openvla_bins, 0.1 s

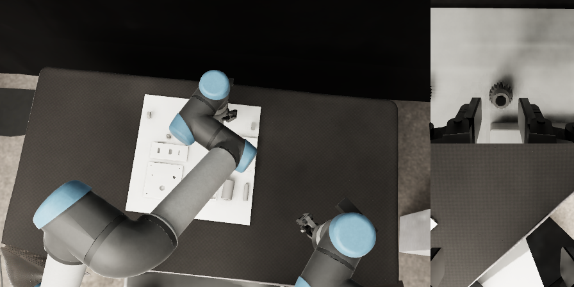R 241 234 1039, 1 28 96, 65 73 -22, 85. L -2 -74 1385, 0 26 97, 99 11 -3, 29. Camera 1381, 0 -26 -97

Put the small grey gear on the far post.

128 128 128 128 128 128 255 128 129 132 128 128 128 87
